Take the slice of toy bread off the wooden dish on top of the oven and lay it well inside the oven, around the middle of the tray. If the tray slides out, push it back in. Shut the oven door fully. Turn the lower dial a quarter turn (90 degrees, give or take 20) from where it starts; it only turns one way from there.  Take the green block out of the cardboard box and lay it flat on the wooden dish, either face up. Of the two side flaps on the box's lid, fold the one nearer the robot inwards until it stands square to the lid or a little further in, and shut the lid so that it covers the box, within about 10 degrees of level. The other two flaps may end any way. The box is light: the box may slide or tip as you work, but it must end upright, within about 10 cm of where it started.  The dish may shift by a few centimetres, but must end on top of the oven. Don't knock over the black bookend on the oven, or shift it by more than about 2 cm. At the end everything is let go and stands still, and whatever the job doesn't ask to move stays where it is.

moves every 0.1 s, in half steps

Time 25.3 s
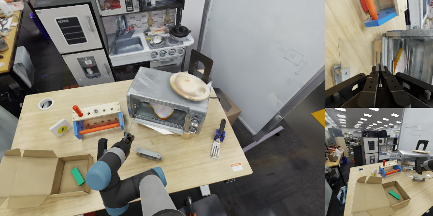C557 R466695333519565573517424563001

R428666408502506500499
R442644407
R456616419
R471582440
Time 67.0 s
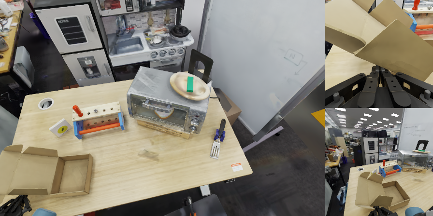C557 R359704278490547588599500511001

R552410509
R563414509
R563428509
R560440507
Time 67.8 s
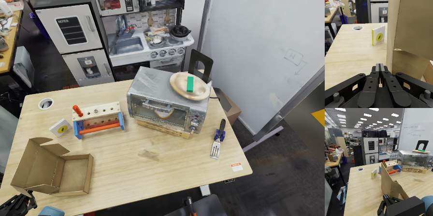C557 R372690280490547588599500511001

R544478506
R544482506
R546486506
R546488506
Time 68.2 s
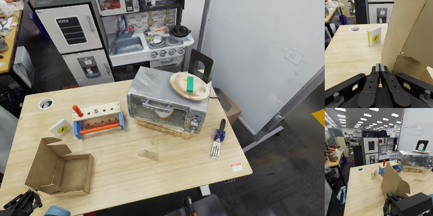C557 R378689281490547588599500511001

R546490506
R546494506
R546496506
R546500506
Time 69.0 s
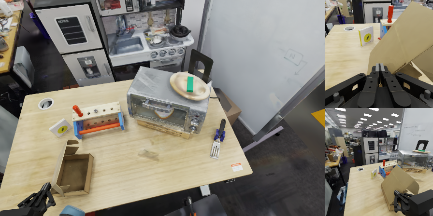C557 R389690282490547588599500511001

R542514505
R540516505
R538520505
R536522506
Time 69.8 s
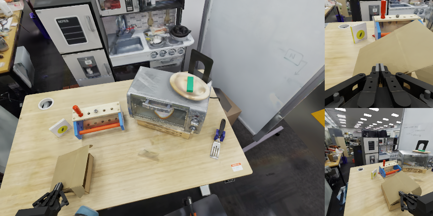C557 R398696283490547588599500511001

R527540503
R525542504
R523544504
R521542502
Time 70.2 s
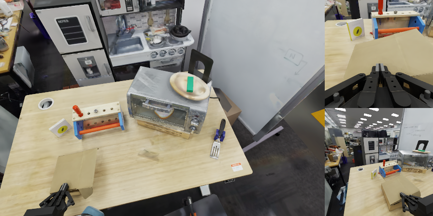C557 R401701283490547588599500511001

R517540503
R514536501
R510534500
R506532501
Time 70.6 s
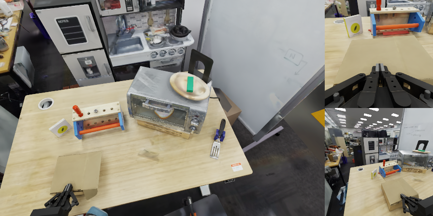C557 R403705283490547588599500511001

R503506495
R502482491
R502458479494500499514
R502440467489500498514
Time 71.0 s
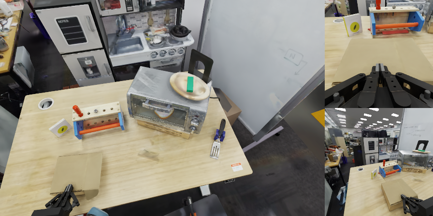C557 R404704282490547587599500511001

R502430457486500499533
R505424448481500497533
R506422444477500498540
R505422440475500498537
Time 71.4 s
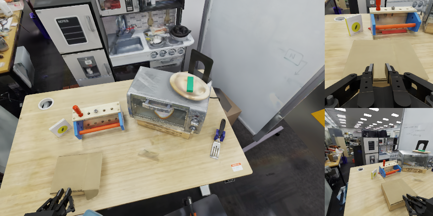C557 R404696277491554584599499511028

R507422440475500498540
R507424438475500498537
R506426442475500498540
R506430444477500498536
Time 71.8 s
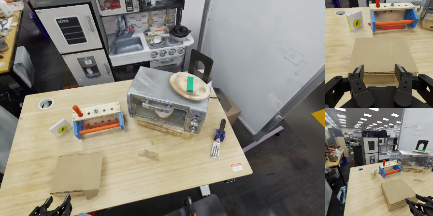C557 R405688270492562578599499511062

R503446459484500499528
R501462471490500500519
R499476484494500501509
R498484490
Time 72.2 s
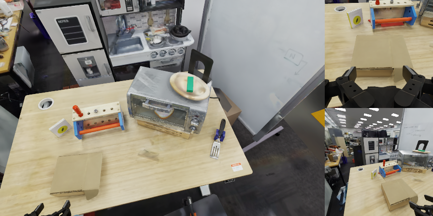C557 R406683266493567574599499511085

R497490494
R497492496
R498494498
R498496498
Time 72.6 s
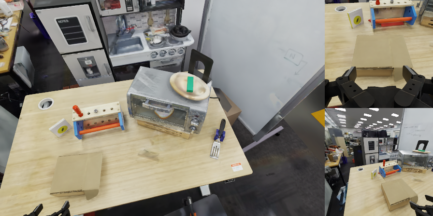C557 R405682266492567574599500511085

hold
hold
hold
hold
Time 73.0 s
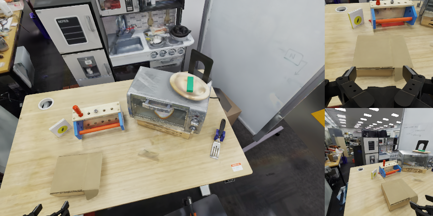C557 R405682266492567574599500511085

hold
hold
hold
hold
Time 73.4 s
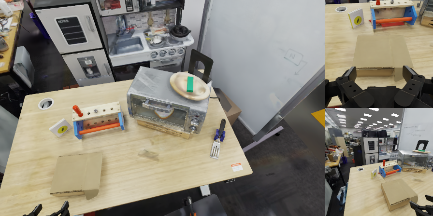C557 R405682266492567574599500511085

hold
hold
hold
hold
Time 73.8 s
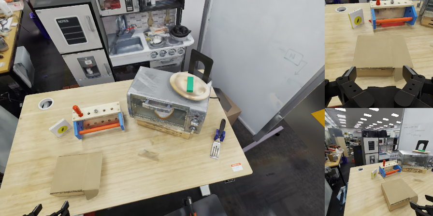C557 R405682266492567574599500511085

done
